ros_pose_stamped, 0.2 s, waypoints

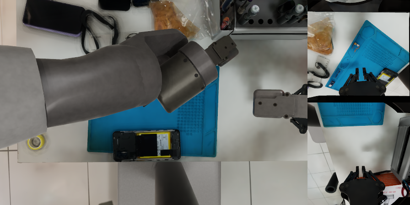R 290 -215 108, 1 5 -100, 100 -5 1, 10. L 335 32 49, -1 0 -100, -83 -56 1, 13. Camera 306 60 618, -1 1 -100, -1 -100 -1
right_pose: {position: {x: 0.2898, y: -0.2147, z: 0.1077}, orientation: {x: -0.724, y: -0.690, z: -0.021, w: 0.017}}
right_gripper: {position: 0.0099}
left_pose: {position: {x: 0.3348, y: 0.0322, z: 0.0490}, orientation: {x: 0.884, y: -0.468, z: -0.002, w: 0.004}}
left_gripper: {position: 0.0130}

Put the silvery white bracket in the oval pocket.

right_pose: {position: {x: 0.2900, y: -0.2146, z: 0.1077}, orientation: {x: -0.723, y: -0.690, z: -0.022, w: 0.017}}
right_gripper: {position: 0.0102}
left_pose: {position: {x: 0.3292, y: 0.0546, z: 0.0521}, orientation: {x: 0.918, y: -0.396, z: -0.001, w: -0.001}}
left_gripper: {position: 0.0127}
